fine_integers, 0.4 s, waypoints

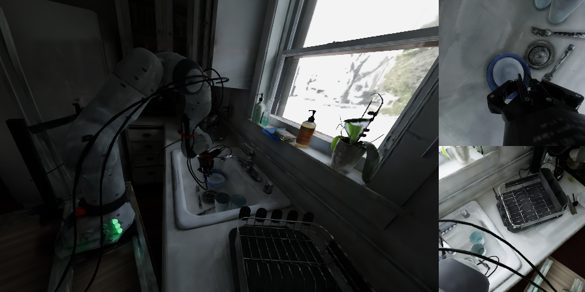R 530 138 -76, 31 -23 -92, -94 -20 -27, 18. Camera 46 -508 528, 58 69 -43, 80 -59 12
53042,13795,-7608,-23318,19758,-6055,1848

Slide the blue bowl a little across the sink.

53416,16469,-8501,-18498,23882,-1982,1863
